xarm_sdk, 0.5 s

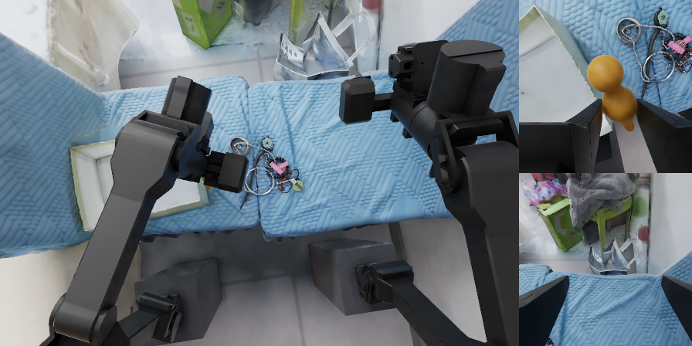R 358 -230 284, 77 -1 -64, -1 -100 0, 86. L 276 95 162, 8 -9 -99, -37 -93 5, 26. Camera 149 8 776, 16 -3 -99, -15 -99 1
right.set_servo_cartesian([357.9, -229.6, 283.8, 179.7, -50.1, -0.2])
right.set_gripper_position(849)
left.set_servo_cartesian([275.6, 94.6, 162.4, 176.9, -6.1, -21.3])
left.set_gripper_position(256)

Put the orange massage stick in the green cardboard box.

right.set_servo_cartesian([357.9, -229.5, 283.8, 179.7, -50.1, -0.2])
right.set_gripper_position(850)
left.set_servo_cartesian([281.2, 217.7, 138.3, 163.6, -11.6, 6.4])
left.set_gripper_position(158)
